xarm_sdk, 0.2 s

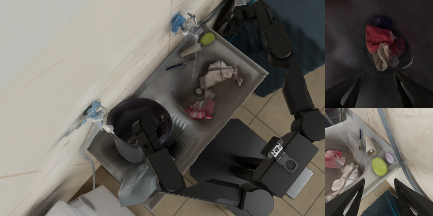R 608 -426 319, 44 58 -69, 79 -61 0, 68. L 558 291 337, 7 28 -96, -96 28 1, 69. Camera 414 296 1615, 12 -13 -99, -75 -66 -1
right.set_servo_cartesian([608.1, -426.3, 319.5, 180.0, -46.6, 52.5])
right.set_gripper_position(582)
left.set_servo_cartesian([558.1, 290.8, 337.3, 179.5, 17.0, -106.5])
left.set_gripper_position(588)

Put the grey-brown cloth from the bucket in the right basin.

right.set_servo_cartesian([608.3, -426.3, 319.5, 180.0, -46.6, 52.4])
right.set_gripper_position(595)
left.set_servo_cartesian([562.2, 302.0, 321.4, 176.2, 18.7, -106.0])
left.set_gripper_position(596)
